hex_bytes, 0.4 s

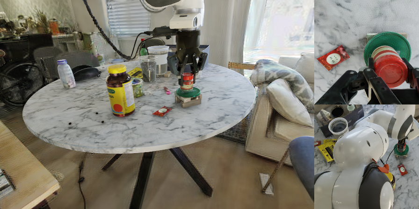R 93 195 556, -1 100 -1, 93 1 36, 45. Camera 280, -2 45 89, 100 6 0

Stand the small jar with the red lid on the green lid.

80180B867800800800F14
